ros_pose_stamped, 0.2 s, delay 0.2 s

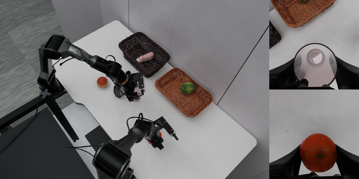R 229 -271 89, 31 -4 -95, -10 -100 1, 67. L 305 -50 147, 38 -24 -89, -58 -82 -2, 67. Camera -82 -496 1119, 34 40 -85, 76 -65 0
right_pose: {position: {x: 0.2295, y: -0.2709, z: 0.0894}, orientation: {x: 0.986, y: -0.047, z: 0.159, w: 0.010}}
right_gripper: {position: 0.0672}
left_pose: {position: {x: 0.3045, y: -0.0501, z: 0.1470}, orientation: {x: 0.927, y: -0.295, z: 0.222, w: 0.061}}
left_gripper: {position: 0.0666}

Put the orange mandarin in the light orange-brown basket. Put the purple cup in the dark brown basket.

right_pose: {position: {x: 0.2745, y: -0.2649, z: 0.1208}, orientation: {x: 0.986, y: -0.039, z: 0.160, w: 0.010}}
right_gripper: {position: 0.0266}
left_pose: {position: {x: 0.3608, y: -0.0155, z: 0.1781}, orientation: {x: 0.930, y: -0.289, z: 0.219, w: 0.059}}
left_gripper: {position: 0.0253}
